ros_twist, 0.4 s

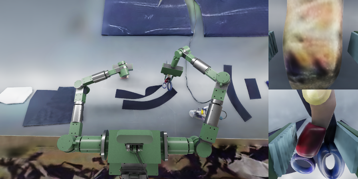R 507 -273 93, -26 5 -96, -21 -98 1, 43. L 585 99 81, 25 2 -97, 8 -100 0, 80. Camera 47 1 1308, 29 0 -96, 1 -100 0

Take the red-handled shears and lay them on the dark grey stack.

right_twist: {linear: {x: -0.137, y: 0.245, z: 0.053}, angular: {x: -0.02, y: -0.01, z: -0.74}}
right_gripper: {position: 0.000}
left_twist: {linear: {x: -0.123, y: 0.006, z: 0.156}, angular: {x: 0.02, y: 0.06, z: -0.25}}
left_gripper: {position: 0.066}
